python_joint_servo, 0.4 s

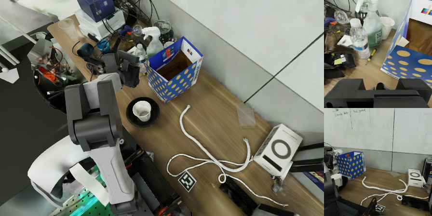R joints 61 129 83 -3 29 25, 309 424 138, 70 27 -66, 40 -91 5, 20. Camera 136 2 784, 26 32 -91, 77 -63 0
arm.servo_j([1.064, 2.244, 1.444, -0.052, 0.498, 0.436])
arm.gripper.move(0.020)

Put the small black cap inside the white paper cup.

arm.servo_j([0.940, 1.936, 1.353, -0.483, 0.016, -0.022])
arm.gripper.move(0.014)
